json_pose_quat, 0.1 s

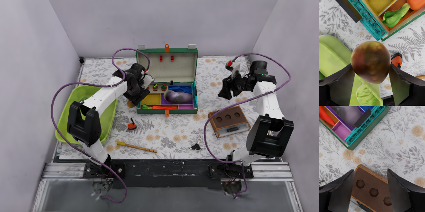R 344 -281 191, 49 59 -64, 69 -71 -12, 54. L 327 173 140, 33 -4 -94, -65 -73 -19, 56. Camera -209 11 972, 51 3 -86, 1 -100 -3
{"right": {"position": [0.344, -0.281, 0.191], "rotation": [0.209, -0.848, -0.318, -0.370], "gripper": 0.054}, "left": {"position": [0.327, 0.173, 0.140], "rotation": [0.040, -0.917, 0.362, -0.162], "gripper": 0.056}}

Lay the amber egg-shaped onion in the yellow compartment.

{"right": {"position": [0.345, -0.281, 0.191], "rotation": [0.208, -0.848, -0.318, -0.370]}, "left": {"position": [0.331, 0.143, 0.146], "rotation": [0.042, -0.910, 0.381, -0.160], "gripper": 0.015}}
